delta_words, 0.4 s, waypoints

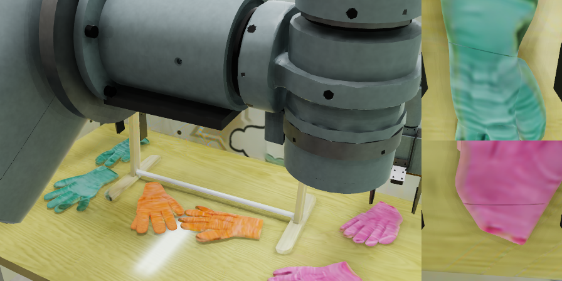R 397 619 866, 2 100 2, -91 1 42, 80. L -221 621 1202, 3 100 4, 85 0 -53, 73. Camera 671, 0 48 88, 100 0 0

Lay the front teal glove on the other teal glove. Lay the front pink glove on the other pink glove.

R left 6 up 18 near 14 tipaway 0 open 1 L up 17 away 2 tipaway 3 tipright 2 open 6
